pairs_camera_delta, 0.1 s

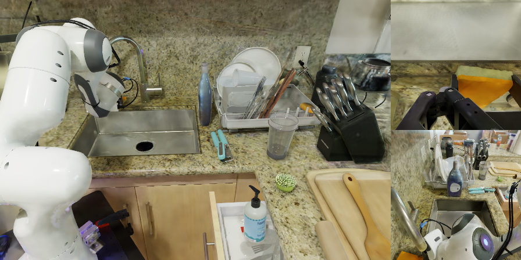R -424 -124 1291, -2 31 95, -100 3 -3, 66. Camera 612, 0 -84 -54

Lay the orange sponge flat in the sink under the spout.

position x=-2 y=+0 z=+0 rotation rx=-0.1 ry=-0.3 rz=+0.4 grip=-41
